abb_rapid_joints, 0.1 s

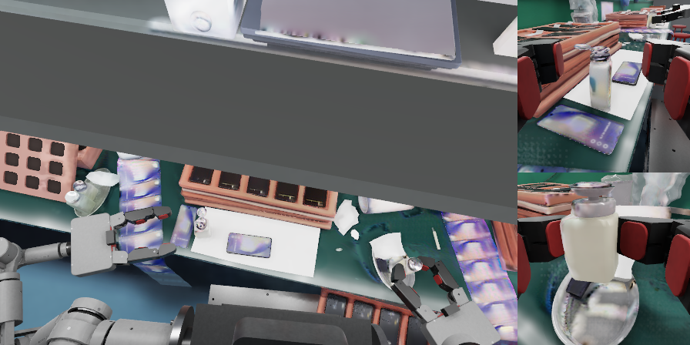R joints 35 -10 -116 -91 54 -70 0, 283 -439 118, 88 45 -17, 45 -89 -2, 20. L joints -60 -46 56 -87 -132 97 98, 306 353 146, 32 -94 -13, -95 -31 -6, 106. Camera 79 54 1171, 41 2 -91, 9 -100 2
T_ROB_R: MoveAbsJ [35.1,-9.7,-116.5,-90.6,54.2,-69.8,0.4], vmax, fine, tool0;
T_ROB_R: g_MoveTo 20.4;
T_ROB_L: MoveAbsJ [-60.4,-46.3,56.1,-86.8,-132.5,96.6,97.8], vmax, fine, tool0;
T_ROB_L: g_MoveTo 106.0;

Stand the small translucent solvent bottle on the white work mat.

T_ROB_R: MoveAbsJ [35.2,-10.7,-116.5,-91.0,54.2,-69.1,-0.5], vmax, fine, tool0;
T_ROB_R: g_MoveTo 11.0;
T_ROB_L: MoveAbsJ [-60.9,-46.4,56.8,-85.8,-132.2,96.9,98.5], vmax, fine, tool0;
T_ROB_L: g_MoveTo 105.6;
